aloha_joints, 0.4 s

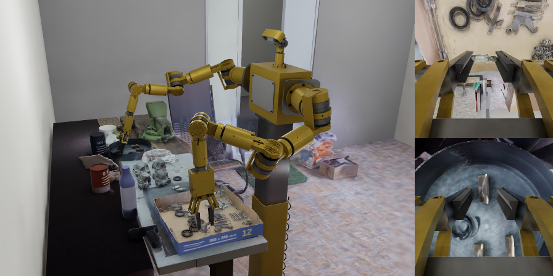R joints -27 53 63 -40 39 81 1, 706 -474 26, 31 -1 -95, 1 -100 1, 43. L joints 11 53 -34 -55 -67 110 62, 529 526 85, -6 0 -100, -100 -2 6, 39. Camera 936 1678 869, -32 -88 -34, -94 34 0
[0.198, 0.920, -0.593, -0.960, -1.165, 1.924, 1.078, 0.43, -0.469, 0.922, 1.091, -0.691, 0.684, 1.406, 0.021, 0.47]

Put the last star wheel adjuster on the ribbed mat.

[0.188, 1.097, -0.607, -0.997, -1.183, 1.899, 0.783, 0.37, -0.469, 0.922, 1.091, -0.691, 0.684, 1.406, 0.021, 0.48]
